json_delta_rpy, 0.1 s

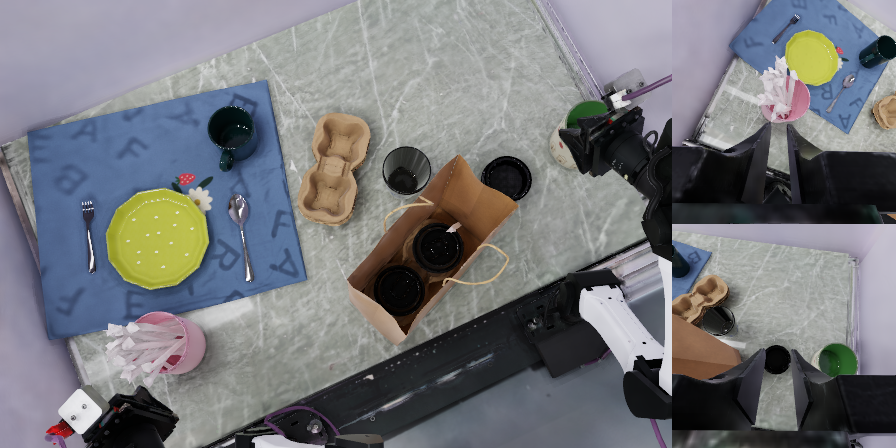R 246 -323 349, 89 13 -43, 14 -99 0, 30. L 158 418 317, 82 20 -54, 36 -91 21, 20. Camera 66 139 1309, 20 -8 -98, -42 -91 -1

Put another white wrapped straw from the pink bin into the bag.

{"left": {"position": {"x": 2.2, "y": -0.6, "z": -3.5}, "rotation": {"roll": 0.2, "pitch": -0.1, "yaw": -0.1}, "grip": 0.24}}
